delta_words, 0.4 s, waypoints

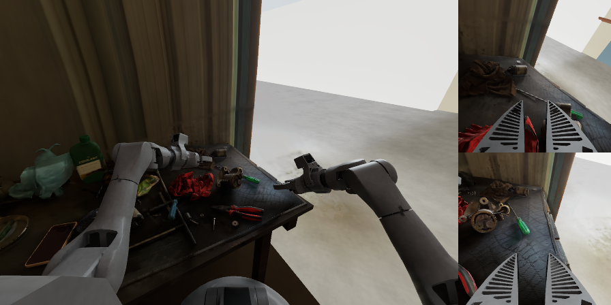R 229 499 648, -34 63 70, 90 -2 45, 55. L -111 435 751, 44 48 76, 90 -30 -33, 42. Base. Camera 584, 0 46 89, 100 0 0

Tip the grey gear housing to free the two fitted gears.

R left 11 down 16 near 31 tipnear 4 ccw 7 tipright 1 close 14 L right 33 down 8 tipnear 2 cw 7 tipright 5 open 1
